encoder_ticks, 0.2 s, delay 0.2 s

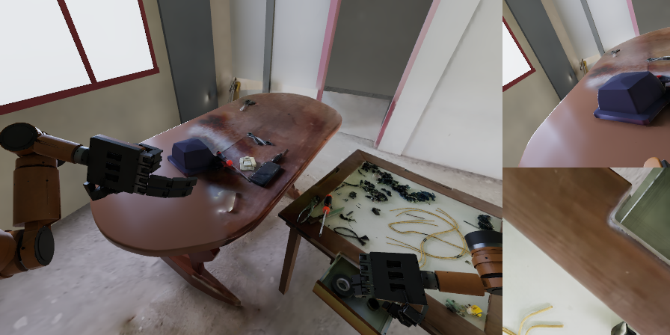R joints 121 -22 3 92 -141 -33 -8, 406 -409 -15, 7 -30 -95, -78 -62 13, 54, tips -95 -74 149, -107 -130 155, -82 -146 151, -37 -90 42, -19 -109 35. L joints -111 -68 -134 95 -97 -118 -51, 630 314 305, 85 0 -53, 16 -95 27, 151, tips -94 46 167, -183 208 115, -160 232 110, -37 91 42, -19 109 35. Torso joints 500. Base. Camera 91 -2 739, 80 0 -60, 2 -100 1
3428,1798,2087,3099,446,1669,1956,54,-95,-74,149,-107,-130,155,-82,-146,151,-37,-90,42,-19,-109,35,785,1276,523,3130,947,709,1467,151,-94,46,167,-183,208,115,-160,232,110,-37,91,42,-19,109,35,500,0,0,2048

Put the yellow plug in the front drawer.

3454,1857,2100,3176,434,1708,1993,53,-95,-74,149,-107,-130,155,-81,-145,151,-38,-91,42,-19,-109,35,785,1276,523,3130,947,709,1467,151,-94,46,167,-183,207,115,-160,232,110,-37,91,42,-19,109,35,500,0,0,2048
